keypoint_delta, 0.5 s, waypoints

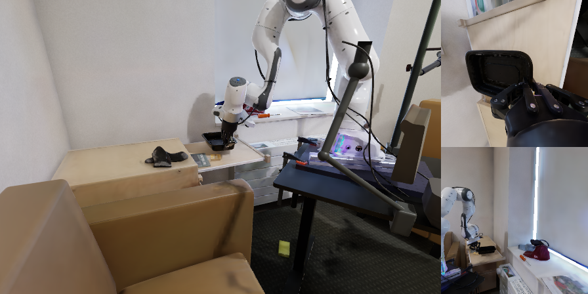R 26 406 1052, -13 94 32, 30 34 -89, 11. Camera 428, 0 36 93, 100 0 0

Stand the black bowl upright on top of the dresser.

R510461500506505492500497512
